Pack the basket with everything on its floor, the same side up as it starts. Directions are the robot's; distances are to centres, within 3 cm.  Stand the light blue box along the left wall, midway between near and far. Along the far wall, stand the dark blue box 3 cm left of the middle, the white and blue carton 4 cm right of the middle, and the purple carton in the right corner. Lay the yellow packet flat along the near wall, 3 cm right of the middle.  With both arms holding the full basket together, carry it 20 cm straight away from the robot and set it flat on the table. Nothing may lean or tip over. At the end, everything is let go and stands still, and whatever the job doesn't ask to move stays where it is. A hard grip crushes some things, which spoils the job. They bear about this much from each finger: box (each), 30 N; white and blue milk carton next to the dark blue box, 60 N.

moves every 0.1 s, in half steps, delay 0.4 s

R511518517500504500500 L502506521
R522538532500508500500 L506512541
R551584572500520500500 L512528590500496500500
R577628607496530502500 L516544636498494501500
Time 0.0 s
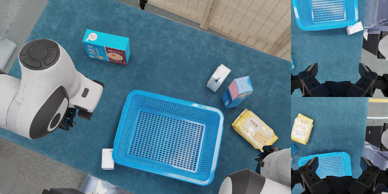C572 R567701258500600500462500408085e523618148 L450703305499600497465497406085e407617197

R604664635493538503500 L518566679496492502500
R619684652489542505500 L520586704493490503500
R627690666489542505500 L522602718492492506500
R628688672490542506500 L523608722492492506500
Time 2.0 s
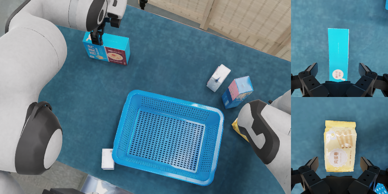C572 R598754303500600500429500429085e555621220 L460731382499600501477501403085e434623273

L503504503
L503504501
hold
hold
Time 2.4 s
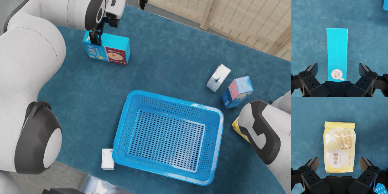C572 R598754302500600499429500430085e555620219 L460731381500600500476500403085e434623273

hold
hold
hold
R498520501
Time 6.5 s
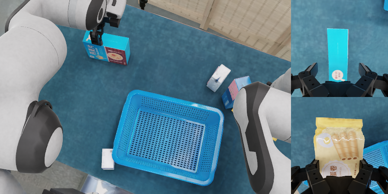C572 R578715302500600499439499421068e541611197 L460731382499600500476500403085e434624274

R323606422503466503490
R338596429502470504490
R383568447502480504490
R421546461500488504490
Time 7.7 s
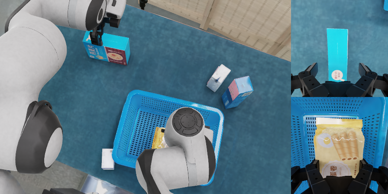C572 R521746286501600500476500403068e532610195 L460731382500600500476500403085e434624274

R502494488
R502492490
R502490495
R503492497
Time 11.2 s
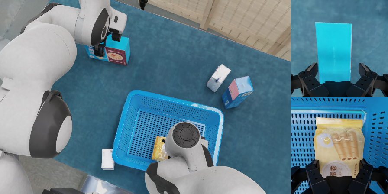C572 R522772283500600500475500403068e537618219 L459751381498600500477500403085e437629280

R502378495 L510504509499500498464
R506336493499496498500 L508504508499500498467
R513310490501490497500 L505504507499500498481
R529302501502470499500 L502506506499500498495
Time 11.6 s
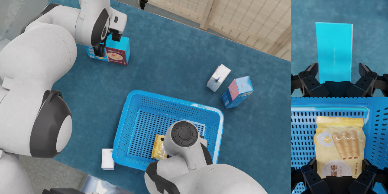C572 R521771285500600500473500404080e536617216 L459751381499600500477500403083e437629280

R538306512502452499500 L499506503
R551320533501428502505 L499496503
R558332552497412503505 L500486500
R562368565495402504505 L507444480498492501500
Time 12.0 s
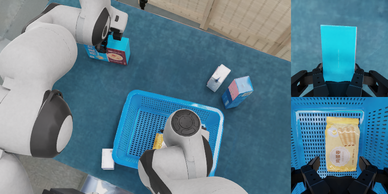C572 R521750288501600500477500403080e534612202 L460751382500600501478501403050e437629281

R560400572495396504500 L514404462498482501500
R559444575494394502500 L532358415500456500500
R558480578494392500500 L548322372501436502500
R558500582491390499500 L558318326503420501500
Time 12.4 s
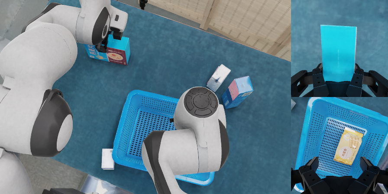C572 R528726295502600502511501401084e533609189 L460751382500600500478500402050e437629280

R557508585491390499500 L557330292503412503500
R558504586491390499500 L548380276502408504500
R558496586494390500500 L538426274502404506500
R558490586494390500500 L536466279502404506500
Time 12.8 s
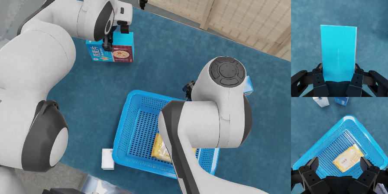C572 R538716309501600503566501425084e536610196 L469733373501600498507498400050e435622269

R559486584494390500500 L535488288502404506500
R557484585496390500500 L537496296505404507500
R558484586496390502500 L539494302507404506500
R556504587496390502500 L532498326508414503500
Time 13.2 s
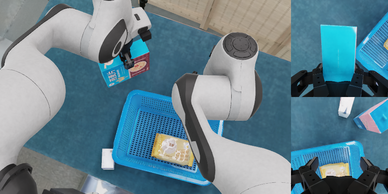C572 R546719322502600502593499464084e539614208 L481718347502600498549497413050e431612249

R554522588494388502500 L528502348509426501500
R548560584494396502500 L507504397508448499500
R542590580495402504500 L493506436507466497500
R525580561498426505500 L481502471507482497500
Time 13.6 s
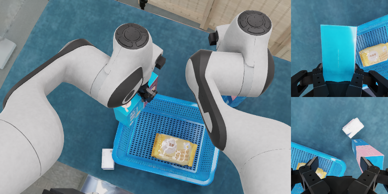C572 R556719335503600502598497519084e543619220 L491719318499600496585499447050e425609233

R515558546500446506500 L479498487507490497500
R501516528500468506500 L482494492506494498500
R494482516502480504500 L482490492506494498500
R490464506502488504500 L482490492506496498500
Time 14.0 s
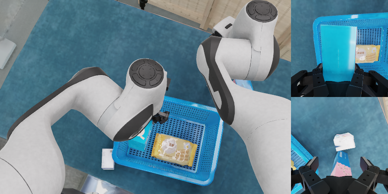C572 R565730346503600500577497564084e548628233 L496721302498600497595501470050e423609224

R489460500502490504500 L482490492506496498500
R490464496500490504500 L484490492506498498500
R490468491500492504500 L486490493
R492470490500494504500 L491492495
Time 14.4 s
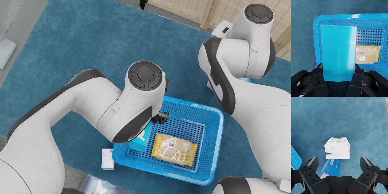C572 R568740351503600500566498575084e551635240 L495721302498600498596501472050e422609223

R495476489 L497496497
R498486490
R496496491 L504504500
R495504493 L507504501
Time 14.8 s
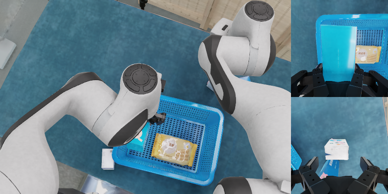C572 R567737352502600501564498577084e551634239 L493720301499600500597500474050e420609220

R495508493 L505504502
R496508495 L506504504
R497504497 L504504505
L504504505
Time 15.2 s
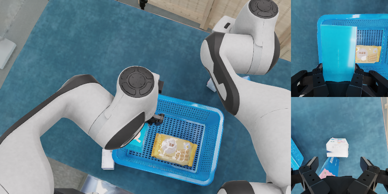C572 R567734352502600501563498577084e552633238 L493719301500600501596500474050e419610219

R499498503 L504504505
R500496504 L504504505
L504502505
L504500505
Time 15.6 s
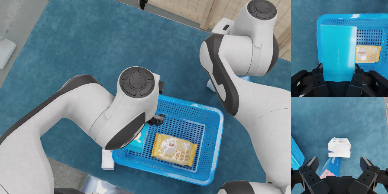C572 R566735351501600500563499578084e552633238 L493719300500600501596500474050e419610219

L503498503
L502496504
L501496502
hold
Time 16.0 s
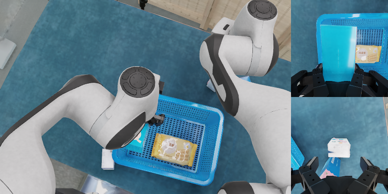C572 R566734351501600501563499578084e552633238 L493720301500600500596500474050e419610219

hold
hold
L497500499
L497500497
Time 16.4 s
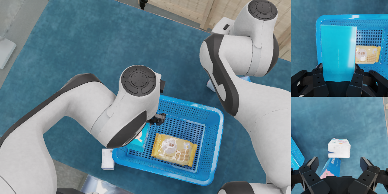C572 R566735351501600501563499577084e552633238 L494720301500600500596500474050e420610220

L497500499
L497500499
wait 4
R500518500 L492518501500496500500
R500536500 L486538504
R500576500 L486584504
R501610502 L489626505
R500620504 L490642502
R501618508 L492640501
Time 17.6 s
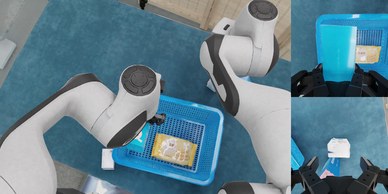C572 R566735351501600501564499577084e552633238 L493720301500600500597500474050e420609221

R502586510 L494608500
R505556511 L499576503
R505526511 L500548504
R505510511 L497534503
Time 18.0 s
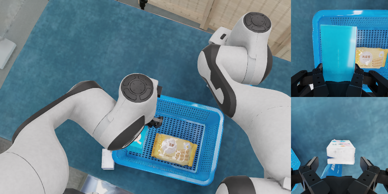C572 R566750350499600501564499577084e553636241 L492738301500600499597500475050e425609229

R505502511 L497520503
R505502511 L496514502
R505502511 L494508502
R505502511 L494506502
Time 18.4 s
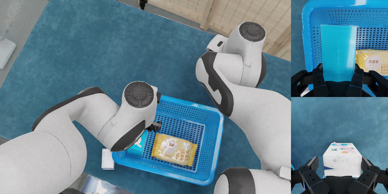C572 R566757349499600501564500577084e554640244 L492748301499600498597501475050e431610237

R505504511500498496460 L494506502
R502504510498500496460 L494506500
R501506508499500498460 L493506499504498498516
R500508504499500498461 L495506498502498499516
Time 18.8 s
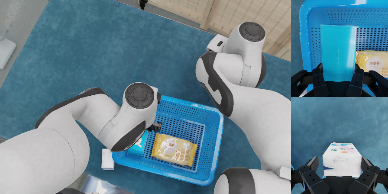C572 R566757350499600501563500577084e554640244 L493749301499600498597500475050e432610238

R499502503498500501470 L495484498502498499515
R499498503498500501470 L497466497
R501460502498500501470 L494420496
R500424500 L492378497
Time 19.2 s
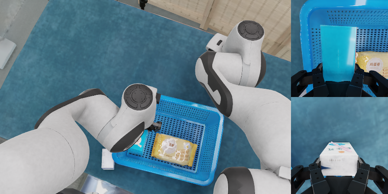C572 R566756351501600502563498578060e554640244 L492750302500600499597500476057e432610238

R500376500 L466342508
R497334497 L443320519
R494308492 L397318539498502496475
R490298487 L359326552496504495475
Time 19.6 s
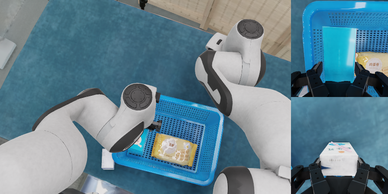C572 R567755351501600501563499578060e553639243 L492745302499600500597501476066e429610233

R489302483 L333362563496504495476
R488312481500500506490 L325396569496504495491
R474326468501496508490 L327442568495504498500
R462336455502490510490 L331476568493506499500
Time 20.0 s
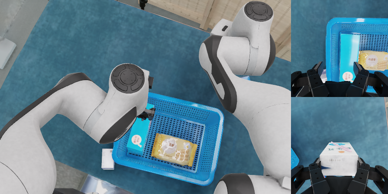C572 R568733353504600500563498578060e552635239 L480720309498600502597502478049e419610219

R429376419502478510490 L336494570493508499500
R404410384500468511490 L340500573492508497500
R381476348499460509490 L340500579492506497500
R368532319499454507490 L339502587493506499500
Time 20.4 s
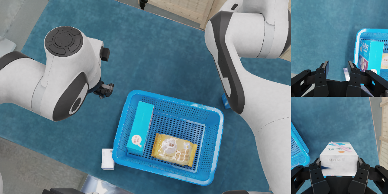C572 R567707352505600500563496577060e549628232 L452707321499600503598502479040e413611211

R367592304500452504490 L339502593493506499500
R372632297500454504490 L340504595493506499500
R392640313502460504490 L365506587494508500500
R410634331503464503490 L388506575494508500500
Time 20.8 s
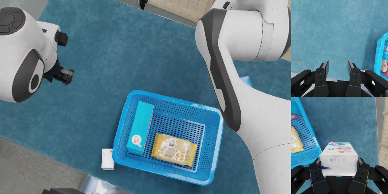C572 R552699340502600501550498586060e544620221 L425706331499600503598501479040e413611215

R443586379503474503490 L435506553496508500500
R470544417503484503490 L472504536496506500500
R491506452505490502490 L498500520497506497500
R499486472506494504490 L506498510498506496500
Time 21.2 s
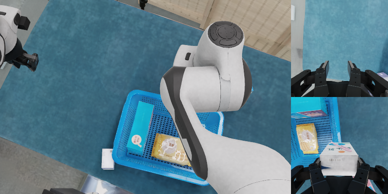C572 R535717319501600499533500594060e538613208 L404706341500600502598501479040e413610224

R502482480506496504490 L508498508498506494500
R502484478504496505490 L509498505498506494500
R502486478504496505490 L509498505498506494500
R502486478504498505490 L509500505498504494500
